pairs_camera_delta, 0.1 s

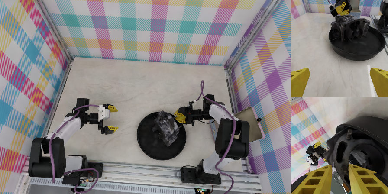R 171 104 958, -91 10 41, 30 84 45, 23. L -157 118 923, 93 8 37, 12 87 -49, 92. Camera 1000, 1 -48 -88

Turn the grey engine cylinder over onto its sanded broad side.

R: position x=-2 y=+10 z=+2 rotation rx=-1.2 ry=-0.5 rz=+0.0 grip=-1 | L: position x=+0 y=+0 z=+0 grip=+1
